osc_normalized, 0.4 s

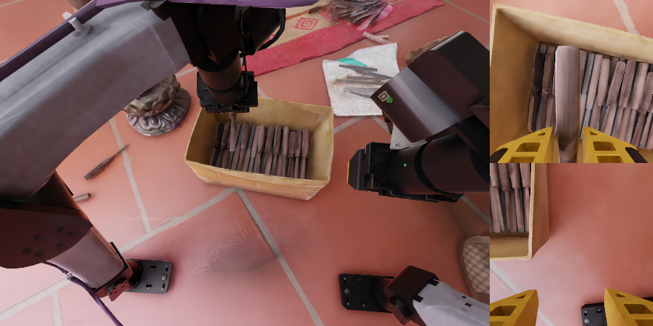R 191 -195 240, 29 -4 -96, -10 -99 1, 42. L 341 57 233, 37 0 -93, 6 -100 2, 17. Camera 57 1 559, 42 6 -90, 6 -100 -4

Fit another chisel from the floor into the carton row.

[0.000, 0.000, 0.000, 0.000, 0.000, 0.000, 0.07, 0.044, -0.193, -0.207, -0.002, -0.010, -0.110, 1.00]
